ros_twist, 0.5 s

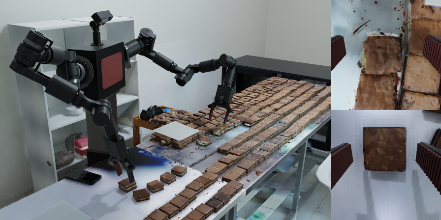R 324 -486 55, 11 24 -96, 91 -42 0, 73. L 562 221 72, -13 -43 -89, -97 24 3, 86. Camera 940 -1674 846, -32 88 -34, 94 34 0

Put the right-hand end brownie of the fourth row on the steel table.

right_twist: {linear: {x: 0.000, y: 0.000, z: 0.000}, angular: {x: 0.00, y: 0.00, z: 0.00}}
right_gripper: {position: 0.074}
left_twist: {linear: {x: 0.009, y: -0.009, z: -0.005}, angular: {x: -0.01, y: -0.05, z: -0.06}}
left_gripper: {position: 0.086}
